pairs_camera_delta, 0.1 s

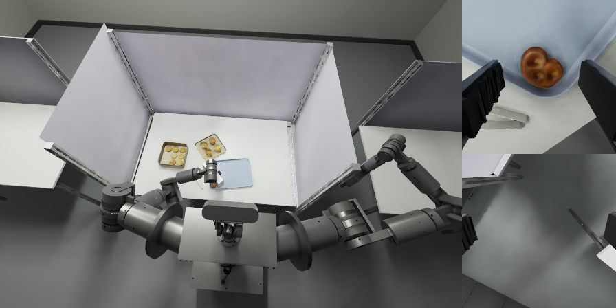R 625 138 1125, -1 45 90, 81 -52 26, 96. L -111 186 1443, -1 46 89, 61 71 -35, 55. Camera 1428, 1 -46 -89

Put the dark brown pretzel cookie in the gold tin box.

L: position x=+0 y=+3 z=+6 rotation rx=+0.0 ry=+0.0 rz=-0.1 grip=+1
